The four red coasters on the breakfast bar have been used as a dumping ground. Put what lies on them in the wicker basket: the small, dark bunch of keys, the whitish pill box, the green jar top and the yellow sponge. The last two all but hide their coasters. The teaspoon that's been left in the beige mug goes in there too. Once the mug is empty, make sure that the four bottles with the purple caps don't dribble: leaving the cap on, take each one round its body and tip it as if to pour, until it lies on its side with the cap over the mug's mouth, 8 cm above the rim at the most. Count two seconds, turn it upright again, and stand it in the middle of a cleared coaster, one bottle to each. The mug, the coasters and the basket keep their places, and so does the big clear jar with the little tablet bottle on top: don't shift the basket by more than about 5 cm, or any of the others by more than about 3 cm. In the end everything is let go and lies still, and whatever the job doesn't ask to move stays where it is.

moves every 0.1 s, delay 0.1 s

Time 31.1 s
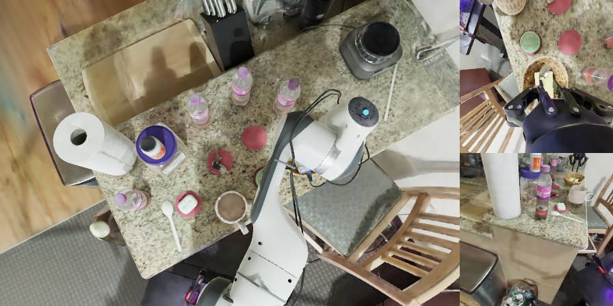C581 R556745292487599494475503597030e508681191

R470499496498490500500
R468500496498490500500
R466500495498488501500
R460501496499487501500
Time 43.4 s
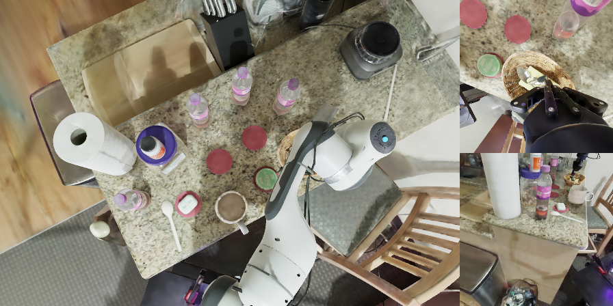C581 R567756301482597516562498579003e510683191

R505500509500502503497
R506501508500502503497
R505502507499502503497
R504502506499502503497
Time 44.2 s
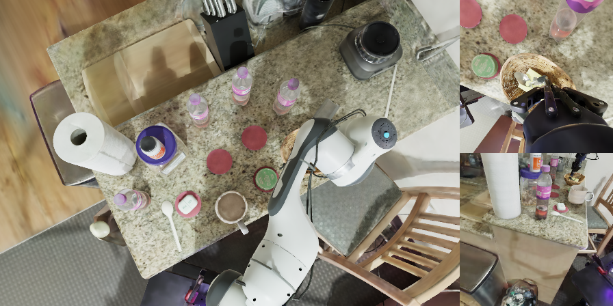C581 R568758303481597516562499579003e513687193

R502499501
R502498501
R501498501
R499498501
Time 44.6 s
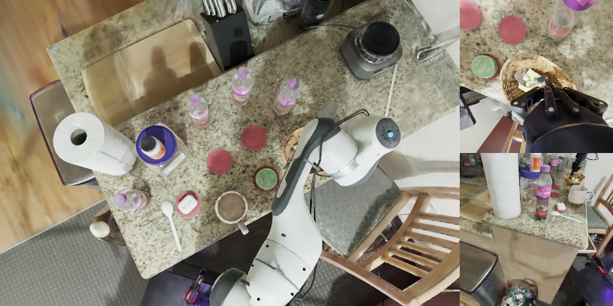C581 R569758303479597516563501578003e515689193

R498498501
R497498500
R498498500
R498498499
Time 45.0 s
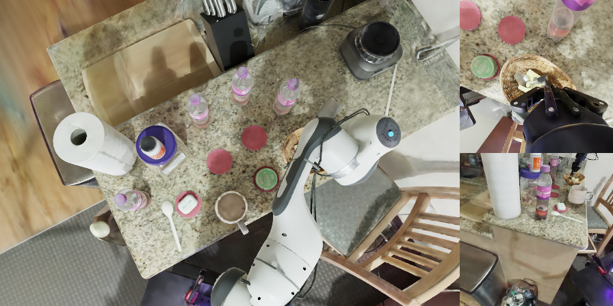C581 R569758304479597516563501578003e515690194

R498498499
R498498499500500499519
R498497499500500499519
R498497499500500499517
R499497499500500499509
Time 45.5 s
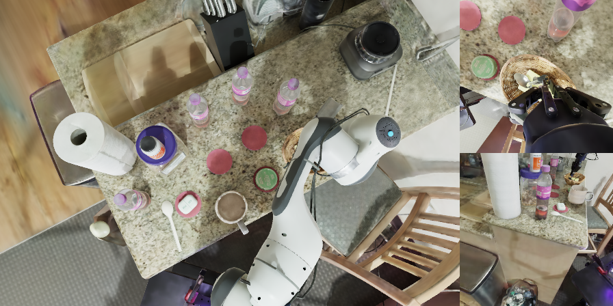C581 R569758304479597516563501578013e515690194

R502488497
R505478495
R499473489500497498500
R492473484498494498500
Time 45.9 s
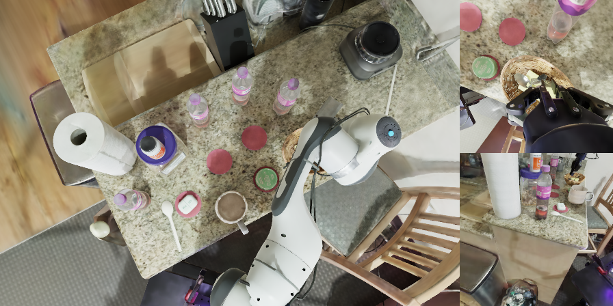C581 R569755304480597517563500578022e515689193

R478479477497488496500
R466486470496483495500
R467493471496485496500
R464496469496484495540
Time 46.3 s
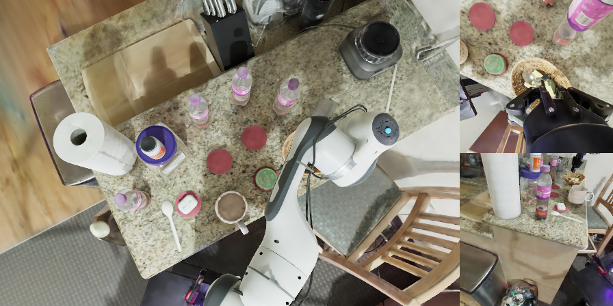C581 R564749301483598513555499583022e511683191

R464497466497483495540
R467498465498483495540
R464498463498483495540
R462498461499482494540
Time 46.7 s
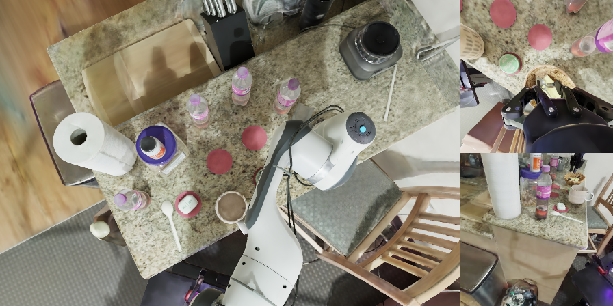C581 R555748296486599507544500590041e504675187

R461498461499482494537
R460501459499481494528
R461504458499481495520
R466506461500482495511
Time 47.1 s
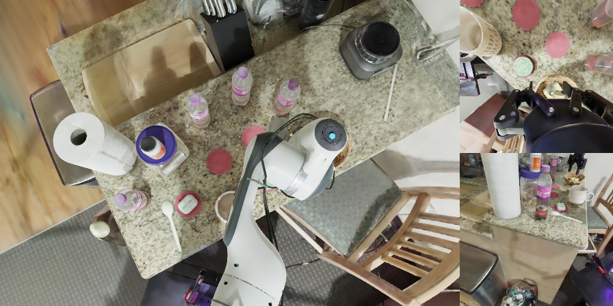C581 R544747288491600503529500596075e496665179

R472511464500483496500
R479514468500485496500
R484515473500487496500
R488513478500489497500
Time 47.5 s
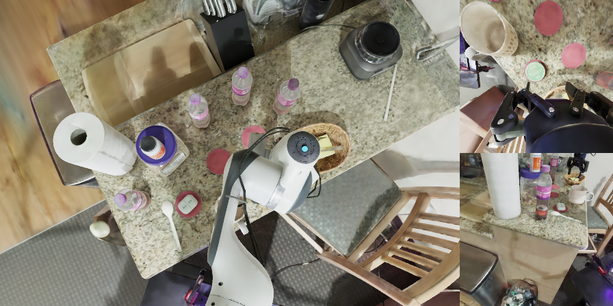C581 R534750279497600500512501599086e492658170

R491509483501492498500
R494507488501493498500
R497506491501495499500
R498507492501495499500
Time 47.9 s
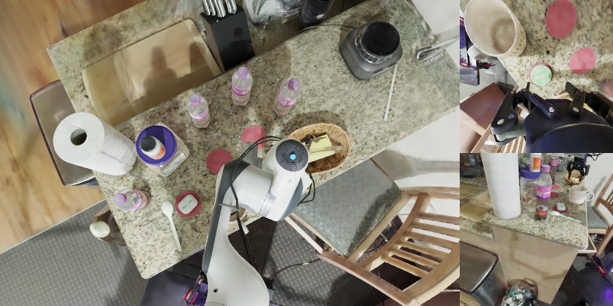C581 R531754275498600499507501600086e491656167

R498507494501495499500
R498508494501495498500
R498507494501495498500
R499504495501496499500
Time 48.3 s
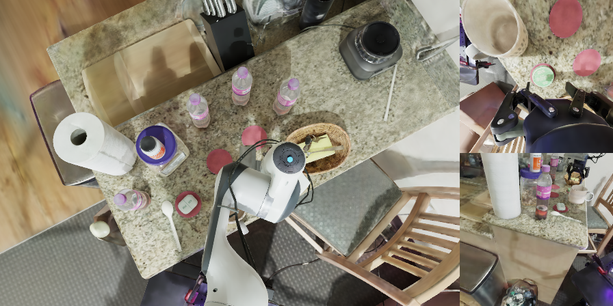C581 R531757274499600499505502600086e490656167

R499501496502497499500
R500499497502497499500
R500498497502497499500
R500497497501497500500
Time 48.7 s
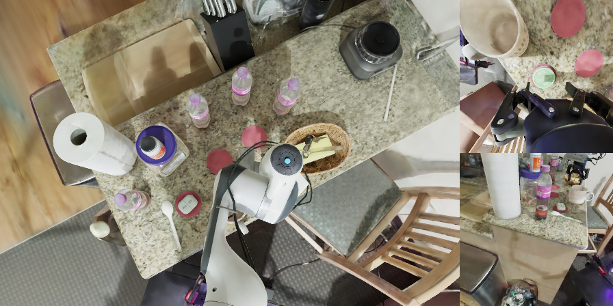C581 R530758274500600499504501600086e490656166

R500497497501497500500
R500498497
R500499498
hold
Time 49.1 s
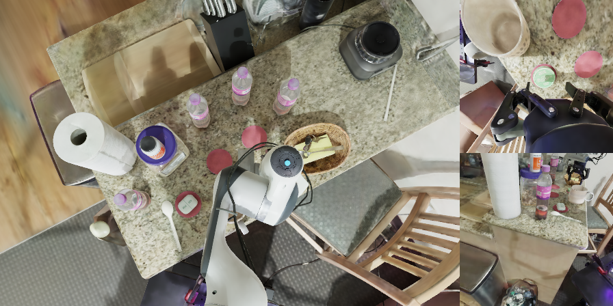C581 R530758273500600500502500600086e490656165

hold
hold
hold
hold
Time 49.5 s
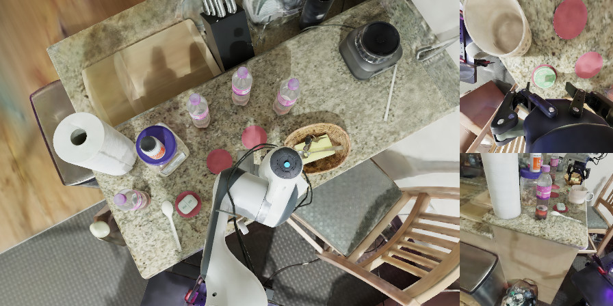C581 R530758273500600500501500600086e490655165

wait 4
R501509500
R501518500
R501518500
R500521501
R500521502
R500520503
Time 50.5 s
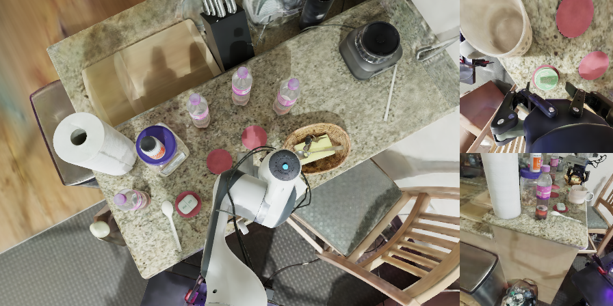C581 R530762272500600500501500600086e490656166

R500518503
R500515503
R499514503
R499513503
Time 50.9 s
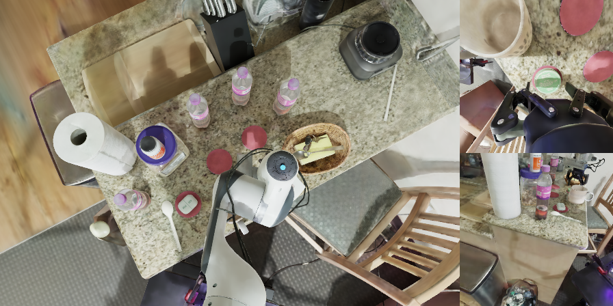C581 R531766272501600499501501600086e490656167

R499511503
R499510504
R499510504
R498508504
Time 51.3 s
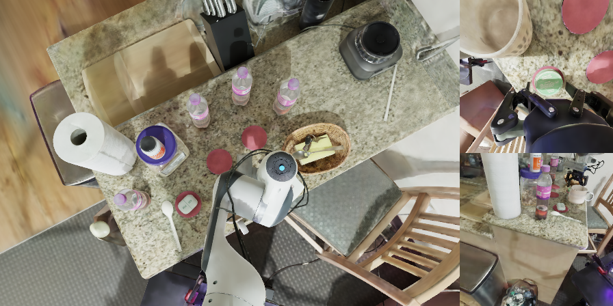C581 R531768272501600499501501600086e490657168

R498507504
R498505503
R498504503
R499504503501501502460
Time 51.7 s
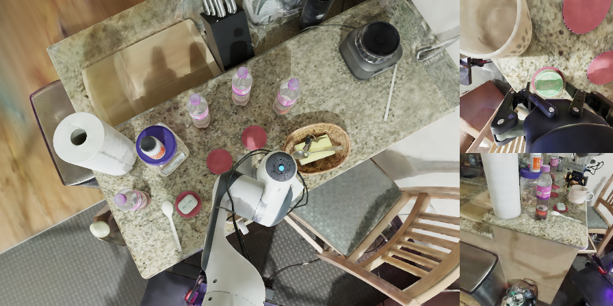C581 R531769272501600499501501600086e490657168

R499505503501501502460
R499504503500500501460
R500503502500500500460
R500503502500500500460
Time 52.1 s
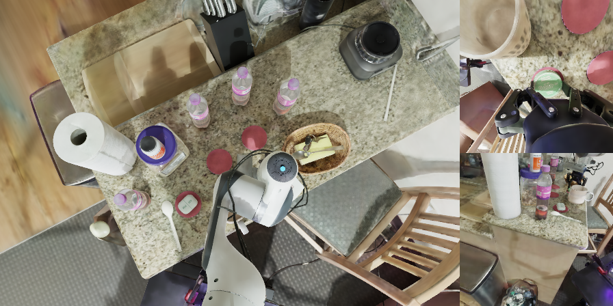C581 R530770272500600500501500600070e490657169

R500503502500500500460
R500503502500500500460
R500503502
R500503502
R500503502
R500503502
R500503502
R500503502
R500503502
R500503502
R500503502
R500503502
R500503502
R500503502
R500492502
R499480502
R494467499499498500490
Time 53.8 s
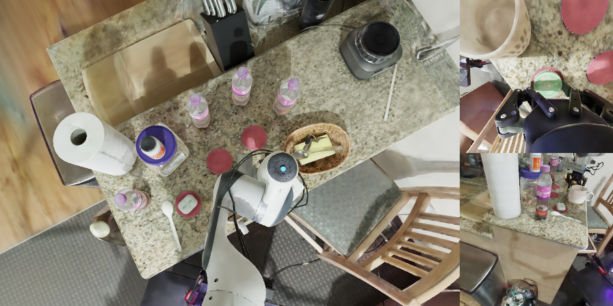C581 R530770272500600500501500600070e490657169

R489455494498496501490
R491448493497494501490
R496445492497493500490
R513445500498492499490
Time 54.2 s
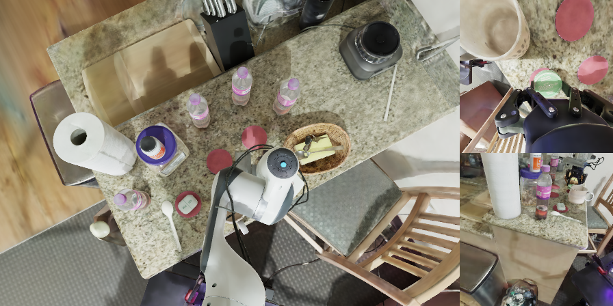C581 R528762274498600500498500600070e490657167

R527448508498492498490
R539458514499492498490
R546468518499493497490
R545478520499494497490
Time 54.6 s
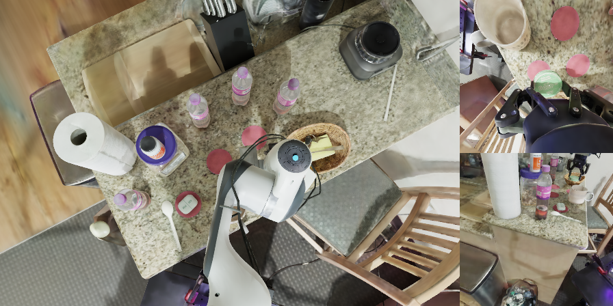C581 R532750277499600502490498600070e491656166

R543491522498494498490
R541499524498493499490
R536502522497494499490
R532508520497494500490
